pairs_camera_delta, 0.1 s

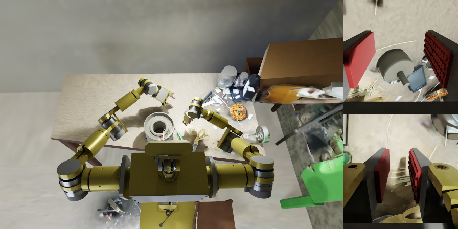R 113 60 1433, -9 39 92, 78 -54 31, 19. L -1 -98 1469, 48 26 84, 50 -87 -2, 48. Camera 1372, 2 -47 -88

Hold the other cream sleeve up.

R: position x=+0 y=+0 z=+0 rotation rx=+0.0 ry=+0.0 rz=+0.1 grip=+1 | L: position x=+20 y=+4 z=-26 rotation rx=-3.5 ry=-0.6 rz=-4.6 grip=+1
